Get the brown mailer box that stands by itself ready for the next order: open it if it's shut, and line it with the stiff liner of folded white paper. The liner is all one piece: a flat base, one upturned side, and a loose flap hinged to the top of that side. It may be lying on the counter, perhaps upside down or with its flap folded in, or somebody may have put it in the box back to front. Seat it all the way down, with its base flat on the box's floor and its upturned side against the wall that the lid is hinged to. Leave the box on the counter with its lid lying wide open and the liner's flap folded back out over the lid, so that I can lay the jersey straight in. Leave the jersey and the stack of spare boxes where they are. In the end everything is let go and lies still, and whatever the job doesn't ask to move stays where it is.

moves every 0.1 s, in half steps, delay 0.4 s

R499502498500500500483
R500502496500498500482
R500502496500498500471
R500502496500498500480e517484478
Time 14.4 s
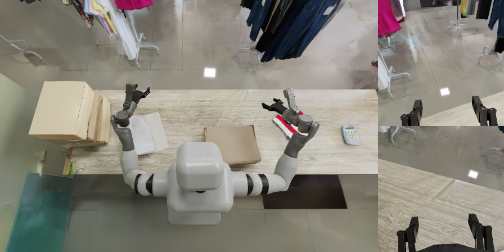C570 R620747377470557576593501536073e622753264 L434747404528526593596500471073e424767273

R500504496501498502471e520480474
R505510492497500499480
R502508492498500501475
R501502495500498500485
R495520473501490502488e511488459
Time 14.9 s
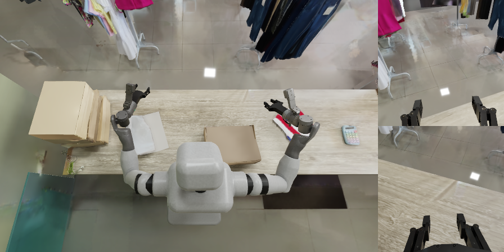C570 R619747376468556576593502538035e623752262 L434747404528526593596500471073e424767273

R495538452502484503500e507488433
R504556440499486503500
R503536461499492503500
R502534464500494504500
R500540453502488503500e502484445
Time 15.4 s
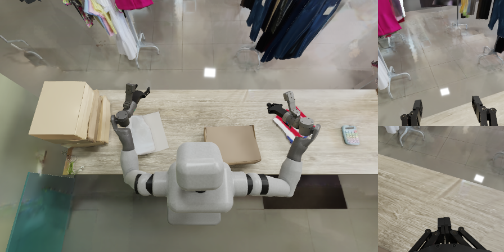C570 R618749372463555575590502543000e625750256 L434747404528526593596500471073e424767273

R502554445500488504500e505476437
R507542461497494499500
R503538459498492501500
R501540451501488502500
R506552443501490502500e500474449
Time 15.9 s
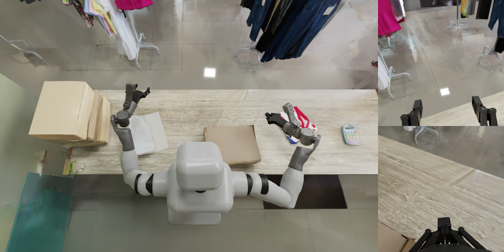C570 R618759361453552572585504553000e624749243 L434747404528526593596500471073e424767273

R504534460501494502500e511464459
R506540455497492499500
R503540447500488500500
R506546439501490502500e500474465
R506530459501494502500e509464472
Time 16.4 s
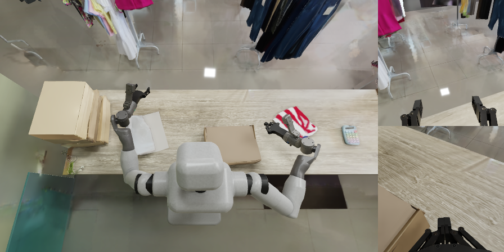C570 R618769350446550568580504560000e623745233 L434747404528526593596500471073e424767273

R505532453497492499500
R502534441502486499500
R505538434503488501500e502472476
R506526459500494500500e513462483
R504530451497490499500
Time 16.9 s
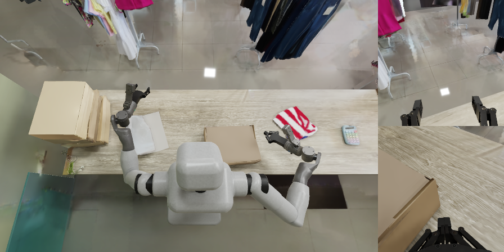C570 R619777338440549564574503567000e624739226 L434747404528526593596500471073e424767273

R501530439502484499500
R504534435502486499500e506472487
R504524456500492500500e514462492
R503524459497490499500
R501522462501490497500
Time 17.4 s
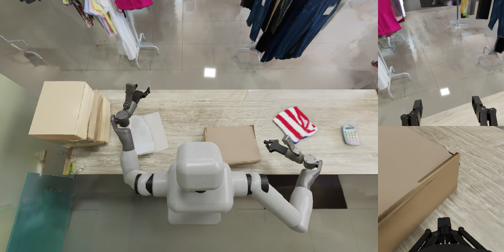C570 R620784324433547558566500575000e624734222 L434747404528526593596500471073e424767273

R501518467502492499500e514472501
R500514472502492499500e520462507
R501518474496492498500
R501514478497494499500
R500508484
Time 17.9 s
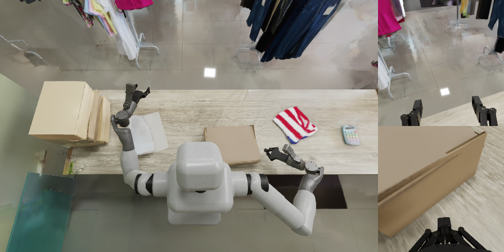C570 R620789313429546553558498581000e626729220 L434747404528526593596500471073e424767273

R500506488502498499500e521462511
R500506488502496499500e525454515
R499514479496494500500
R500510484
R499506491500498500500e514472512
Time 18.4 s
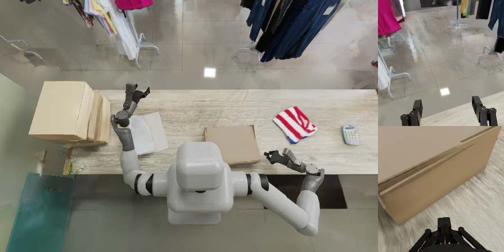C570 R620791309427546550554496584000e628724221 L434747404528526593596500471073e424767273

R500502496e515472514
R499506491
R500504496
hold
hold
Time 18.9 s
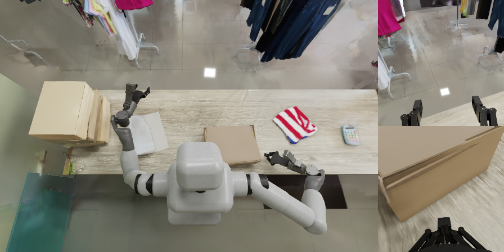C570 R621792307425546548552495585000e632718224 L434747404528526593596500471073e424767273

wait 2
R476496503504496502500
R455494506506490506500
R444490508507488508500e509490515
R446486511510488508500e512486516
R462476502506492506500
R478462499504496502500
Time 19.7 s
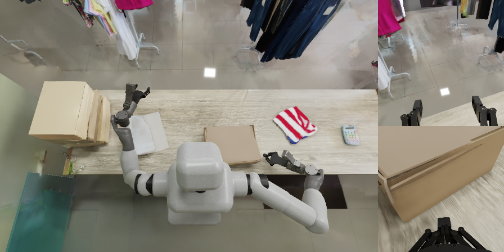C570 R618793306424545547550496586000e633716225 L434747404528526593596500471073e424767273

R491454501
R496452500505500501500
R494450501507502500500
R492448502507502500500
R486442508510502501500
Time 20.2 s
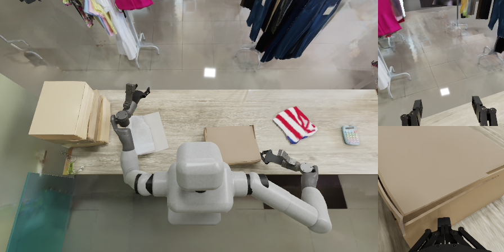C570 R608786308419539544544493589000e633714224 L434747404528526593596500471073e424767273

R483436515510502501500e475510466
R484430528509502499500e479514473
R485424541511502498500
R487422552512502497500
R491424559512504497500
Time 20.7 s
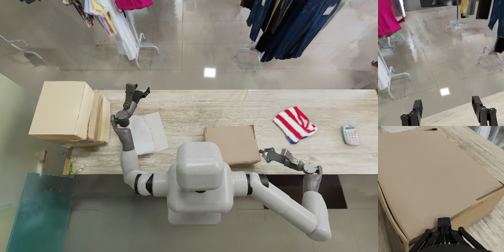C570 R606773309419535547546488588000e630712218 L434747404528526593596500471073e424767273

R491430568511504498500e508520518
R493436574510504497500e515524529
R494446573510502497500
R494458569507502496500
R497470558504502495500
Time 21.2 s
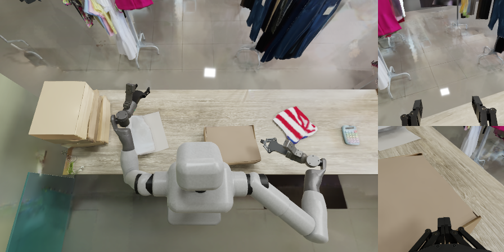C570 R603755321421532553549481585000e628713217 L434747404528526593596500471073e424767273

R497478558504502495500
R499482566504504495500
R498486559
R496494560500502496500
R496502568499504494500
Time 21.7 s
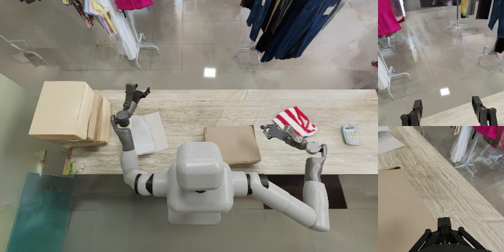C570 R602745338424531557551474582000e634715226 L434747404528526593596500471073e424767273

R496502560497504495500
R498510559497504495500
R496518565497504495500
R495518554495502496500
R529510529
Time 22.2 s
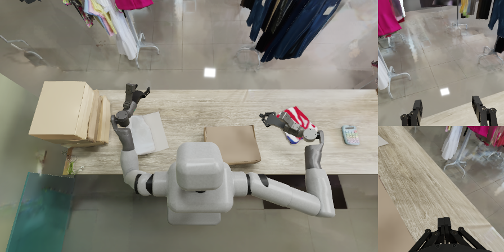C570 R602743355428534560553472580000e639711238 L434747404528526593596500471073e424767273

R557504513
R561504508499502498500
R546502503
R537498496
R532498495
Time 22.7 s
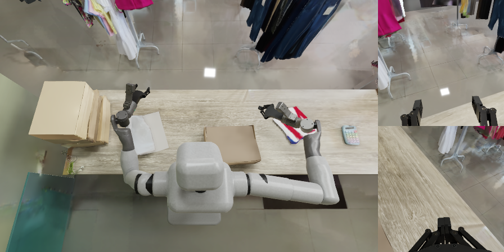C570 R605746367430538560554472580000e642706250 L434747404528526593596500471073e424767273

R527498498
R521498499
R515498498
R512498497
R511498498
